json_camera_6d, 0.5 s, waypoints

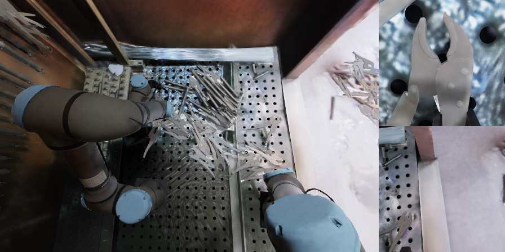R 676 -35 429, 10 -25 96, 99 8 -8, 87. L -230 -137 1042, 5 23 97, 87 46 -15, 25. Camera 985, -4 -24 -97
{"right": {"position": [0.676, -0.035, 0.429], "rotation": [0.060, -0.966, -0.252, 0.994, 0.082, -0.077], "gripper": 0.087}, "left": {"position": [-0.230, -0.137, 1.042], "rotation": [0.486, -0.856, 0.178, 0.872, 0.464, -0.155], "gripper": 0.025}}

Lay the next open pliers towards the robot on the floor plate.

{"right": {"position": [0.676, -0.035, 0.429], "rotation": [0.060, -0.966, -0.252, 0.994, 0.082, -0.077], "gripper": 0.087}, "left": {"position": [-0.230, -0.138, 1.040], "rotation": [0.478, -0.860, 0.179, 0.877, 0.456, -0.153], "gripper": 0.040}}
